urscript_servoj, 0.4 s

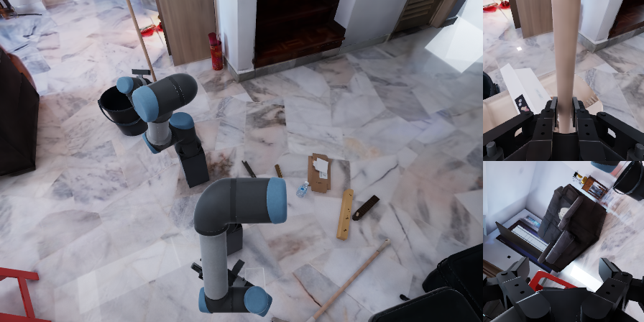R joints -295 -64 128 -54 -150 245, -167 -415 430, -56 82 9, 41 37 -83, 85. L joints -78 -117 154 -166 -129 32, -45 568 533, 52 61 -60, 80 -59 8, 17. Camera -139 -738 1451, 26 54 -80, 90 -44 0
servoj([-5.1562, -1.1198, 2.2263, -0.9356, -2.6118, 4.2765]) # right
rq_move(1) # right
servoj([-1.3620, -2.0397, 2.6815, -2.8927, -2.2495, 0.5555]) # left
rq_move(205) # left

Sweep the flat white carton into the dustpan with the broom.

rq_move(0) # right
servoj([-1.1279, -2.0499, 2.6894, -2.9440, -2.1681, 0.4179]) # left
rq_move(255) # left
